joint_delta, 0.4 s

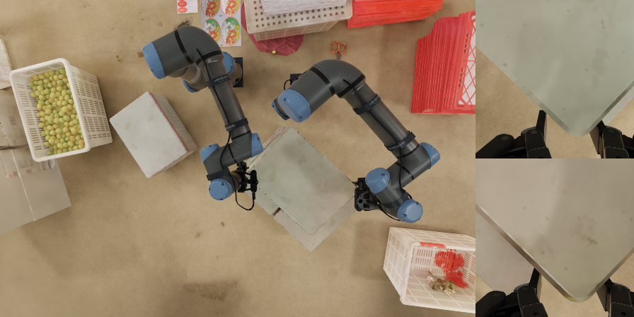R joints -229 -93 -86 -99 79 129, -425 -498 480, -6 22 -97, 97 26 0, 52. L joints -248 -91 -92 -83 103 -70, -468 -18 480, 7 -22 -97, -97 -25 -1, 42. Camera -242 -56 1617, -15 8 -99, 21 -97 -11

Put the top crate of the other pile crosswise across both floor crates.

R518481523490500520491 L529490510513502528462
